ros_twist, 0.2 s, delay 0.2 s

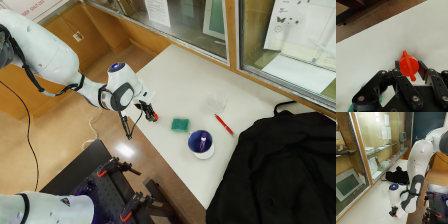R 474 170 26, -2 -2 -100, 46 89 -3, 41. Camera 386 -399 703, 18 60 -78, 70 -64 -33

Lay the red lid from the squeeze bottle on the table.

twist: {linear: {x: 0.000, y: 0.000, z: -0.002}, angular: {x: 0.00, y: 0.01, z: 0.00}}
gripper: {position: 0.001}
